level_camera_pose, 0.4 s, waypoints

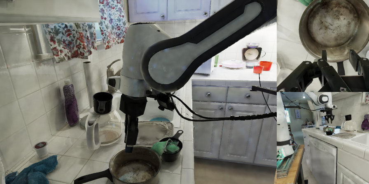R -46 340 458, -17 99 -3, 10 -2 -99, 40. Camera 464, -2 35 94, 100 5 0
R489585364483599497510498401040

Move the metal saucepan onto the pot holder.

R470587356475597492531500405040
